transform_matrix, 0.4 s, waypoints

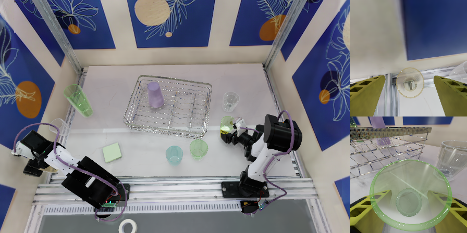R 298 -264 32, 75 59 -31, 62 -79 0, 67. L 119 586 123, 11 74 -67, 99 -15 1, 92. Camera -191 -7 950, 52 0 -85, -2 -100 -1
right matrix: 0.240 0.616 0.750 0.298 0.193 -0.788 0.585 -0.264 0.951 0.005 -0.308 0.032; gripper: 0.067
left matrix: 0.095 0.989 0.115 0.119 0.660 -0.149 0.736 0.586 0.745 0.006 -0.667 0.123; gripper: 0.092

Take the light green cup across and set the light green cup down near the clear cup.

right matrix: 0.250 0.626 0.739 0.288 0.189 -0.780 0.596 -0.263 0.950 -0.009 -0.313 0.029; gripper: 0.026
left matrix: 0.094 0.989 0.116 0.120 0.659 -0.149 0.737 0.587 0.746 0.007 -0.666 0.124; gripper: 0.093
